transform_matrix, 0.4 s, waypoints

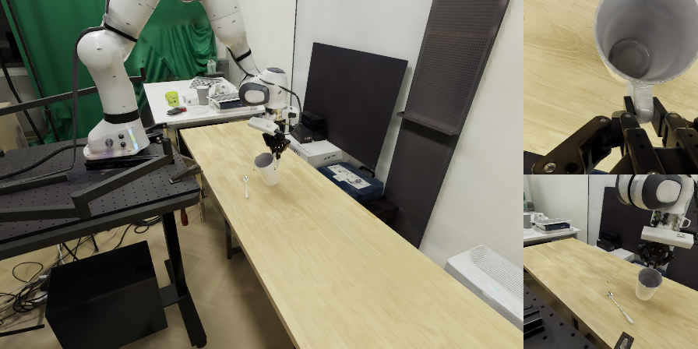R 529 -192 156, 5 4 -100, -29 96 2, 18. Camera -55 -1130 685, 42 76 -49, 88 -48 0
matrix: -0.955 -0.293 0.050 0.529 -0.291 0.956 0.041 -0.192 -0.059 0.025 -0.998 0.156; gripper: 0.018

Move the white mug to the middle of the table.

matrix: -0.704 -0.622 0.343 0.525 -0.560 0.783 0.269 -0.142 -0.436 -0.003 -0.900 0.176; gripper: 0.000
